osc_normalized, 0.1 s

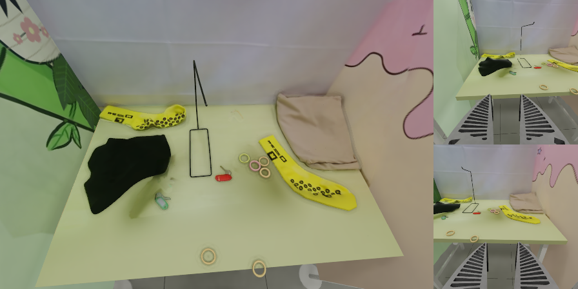R 418 -244 150, 91 5 -41, 5 -100 0, 57. L 419 245 150, 91 -5 -41, -5 -100 0, 56. Base. Head 0 33. Camera 628 51 586, 53 -8 -85, -5 -100 6

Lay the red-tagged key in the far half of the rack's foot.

[0.000, 0.000, 0.000, 0.000, 0.000, 0.000, 0.04, 0.000, 0.000, 0.000, 0.000, 0.000, 0.000, 0.05, 0.030, 0.001, 0.000, 0.000, 0.000]
